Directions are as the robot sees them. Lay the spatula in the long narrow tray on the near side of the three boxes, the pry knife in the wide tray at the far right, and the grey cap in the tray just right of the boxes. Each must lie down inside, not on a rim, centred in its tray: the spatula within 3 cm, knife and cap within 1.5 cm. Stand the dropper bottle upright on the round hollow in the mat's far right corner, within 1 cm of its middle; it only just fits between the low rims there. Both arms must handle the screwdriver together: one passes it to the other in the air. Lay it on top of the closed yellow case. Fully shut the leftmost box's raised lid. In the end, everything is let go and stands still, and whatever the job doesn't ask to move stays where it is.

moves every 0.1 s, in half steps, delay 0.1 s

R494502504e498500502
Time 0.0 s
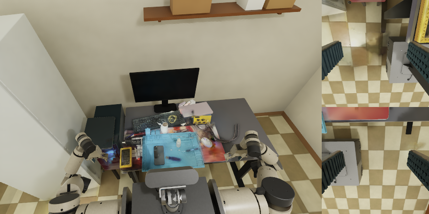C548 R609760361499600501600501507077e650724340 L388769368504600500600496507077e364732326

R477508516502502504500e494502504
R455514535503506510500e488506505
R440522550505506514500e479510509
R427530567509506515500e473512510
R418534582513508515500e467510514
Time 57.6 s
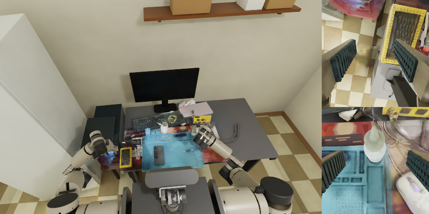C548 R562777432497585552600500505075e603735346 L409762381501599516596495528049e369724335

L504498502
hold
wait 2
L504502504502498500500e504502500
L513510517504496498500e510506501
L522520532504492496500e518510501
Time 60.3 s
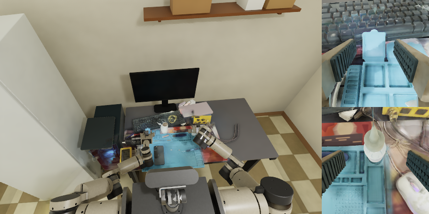C548 R562777432497585552600500505075e603735346 L465783437496558581600500505049e420737330

hold
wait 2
L500508506
L499512512
L497510512
L497510510e513502493
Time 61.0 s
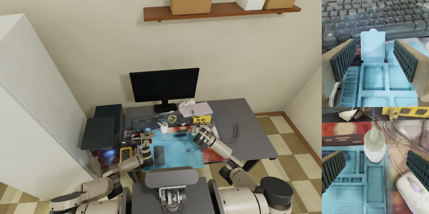C548 R562777432497585552600500505075e603735346 L465786439496558581600500505049e421737331

L499510510e515502491
L500510504
L498506506
L499506508
L500504506
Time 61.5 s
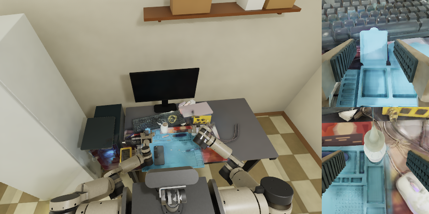C548 R562777432497585552600500505075e603735346 L465788441496558581600500505049e423736330

L500504506
L500506506
L500504506
L500504504
L500504504
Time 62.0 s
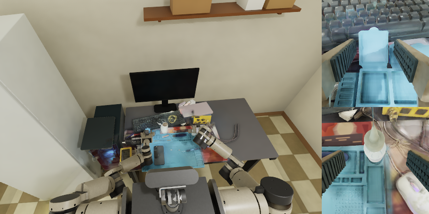C548 R562777432497585552600500505075e603735346 L465789442496558581600500505049e424734331

L500502504
L500502504
L500502504
L498502504
L500502504
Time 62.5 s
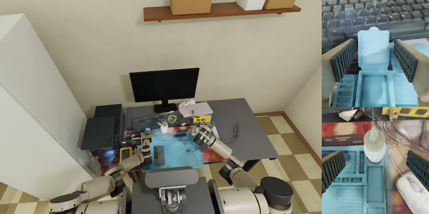C548 R562777432497585552600500505075e603735346 L464790443496558581600500505049e424733332

L500502502
L500502502
L500504502
L500502504
L500502504
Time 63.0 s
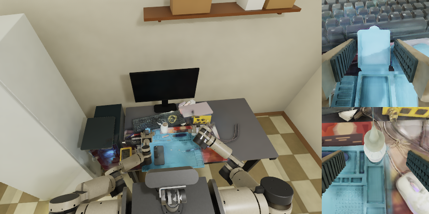C548 R562777432497585552600500505075e603735346 L464791444496558581600500505049e425732333

L500502504
L500502502500500500495
L500500500500500500495
L500500500500500498495
L500500500500500498495
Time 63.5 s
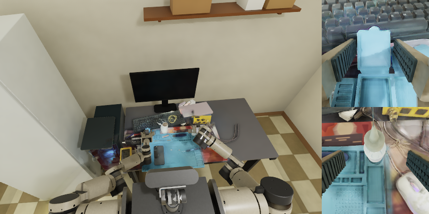C548 R562777432497585552600500505075e603735346 L464791445496558581600500505047e425731333

L500502500500500500495
L500502500500500500495
L500500500500500500495
L500500500500500500509
hold
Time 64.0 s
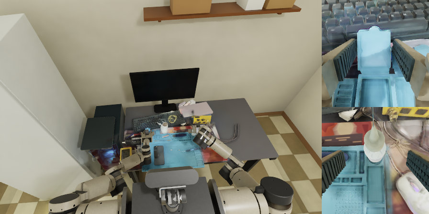C548 R562777432497585552600500505075e603735346 L464791445496558581600501505046e425732333

hold
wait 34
L498500500
L496500500
hold
hold
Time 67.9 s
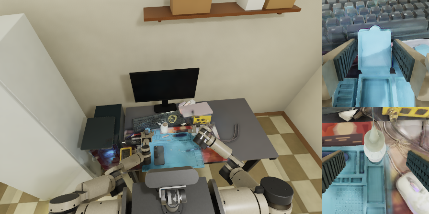C548 R562777432497585552600500505075e603735346 L464791445496558581600500505046e425732333

hold
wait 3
L500500500500500500514
hold
L500500500500500500496
L500500500500500500495
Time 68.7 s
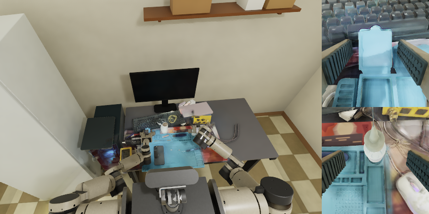C548 R562777432497585552600500505075e603735346 L464791445496558581600500505056e424732333

L500500500500500500495
hold
hold
hold
L500500500500500500495
L500500500500500500495
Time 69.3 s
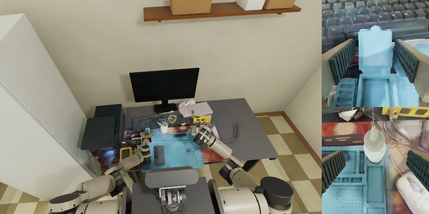C548 R562777432497585552600500505075e603735346 L464791445496558581600500505050e424732333

L500500500500500500495
L500500500500500500495
L500500500500500500495
L500500500500500500495
L500500500500500500495
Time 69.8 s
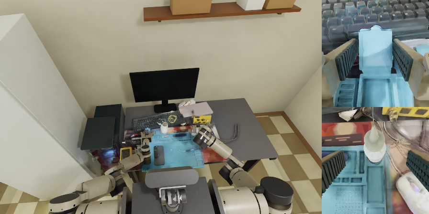C548 R562777432497585552600500505075e603735346 L464791445496558581600500505044e424732333

L500500500500500500495
L500500500500500500495
L500500500500500500495
L500500500500500500509
L501492492
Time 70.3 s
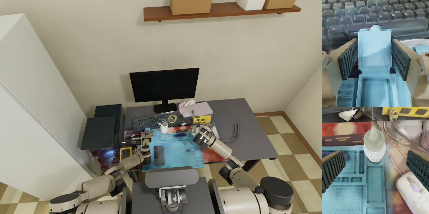C548 R562777432497585552600500505075e603735346 L464791445496558581600500505041e424732333

L501482486
L503484484
L501486482
L501490482
L503496486
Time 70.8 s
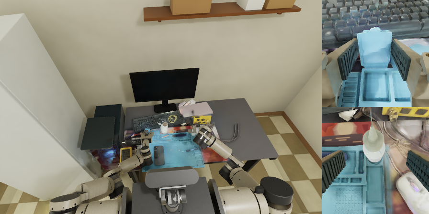C548 R562777432497585552600500505075e603735346 L464787441496558581600500505042e422737330

L501498488
L501496490
L503498490
L503498490
L501500492
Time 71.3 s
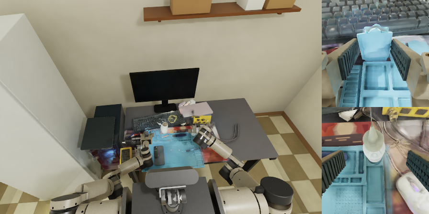C548 R562777432497585552600500505075e603735346 L464786437496558581600500505041e421740328

L500500494
L502498494
L502498494e507508488
L502500494e507508488
L502502494
